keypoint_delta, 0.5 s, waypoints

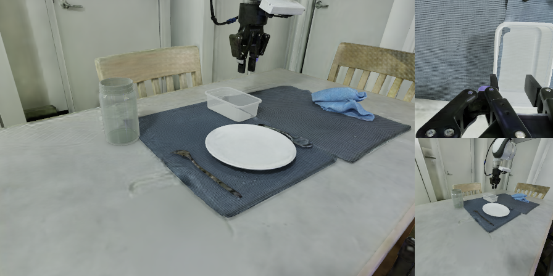R 118 190 777, -2 100 -2, -76 -3 -65, 38. Camera 321, 2 47 88, 100 -4 0

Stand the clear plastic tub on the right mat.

R498512509507499508500502502
